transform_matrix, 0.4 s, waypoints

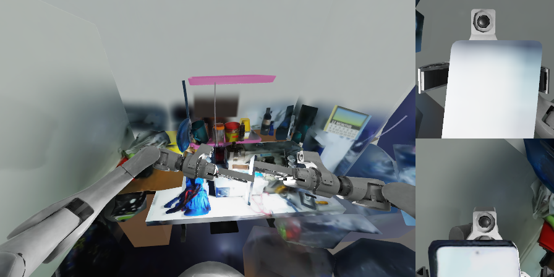R 381 -146 354, 27 96 5, 63 -14 -76, 90. L 350 -116 324, -27 -96 -5, -62 14 77, 114. Base. Camera 47 26 659, 87 0 -49, 0 -100 0
right matrix: 0.725 0.632 0.272 0.381 -0.241 -0.137 0.961 -0.146 0.645 -0.763 0.053 0.354; gripper: 0.090
left matrix: 0.732 -0.624 -0.273 0.350 -0.241 0.137 -0.961 -0.116 0.637 0.769 -0.050 0.324; gripper: 0.114
base: 0.000 0.000 0.000

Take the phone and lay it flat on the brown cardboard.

right matrix: 0.726 0.632 0.272 0.381 -0.240 -0.138 0.961 -0.146 0.645 -0.763 0.052 0.354; gripper: 0.070
left matrix: 0.730 -0.626 -0.273 0.349 -0.240 0.139 -0.961 -0.119 0.640 0.767 -0.049 0.324; gripper: 0.070
